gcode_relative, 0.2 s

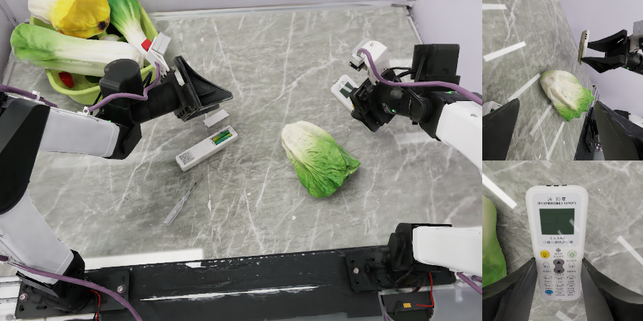R 322 -282 112, 68 39 -62, 64 -72 26, 49. L 335 20 144, 46 -88 -13, -40 -34 85, 86. Camera -130 9 715, 48 -4 -87, -8 -100 0

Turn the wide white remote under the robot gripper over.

T1 G91 G1 X17.5 Y23.5 Z8.0 A-4.0 B-10.4 C11.5 S35.3
T2 G91 G1 X7.0 Y-11.1 Z8.8 A-3.4 B7.8 C0.0 S86.2
